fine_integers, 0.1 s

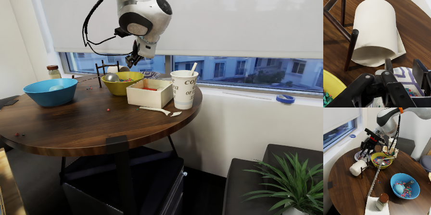R 665 219 88, 9 74 -66, 97 9 23, 32. Camera 161 -481 246, 64 64 -42, 70 -71 -2
66542,21870,8830,-16058,-19467,-9593,3172

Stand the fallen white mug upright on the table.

66660,22339,8305,-16321,-19187,-9344,3193
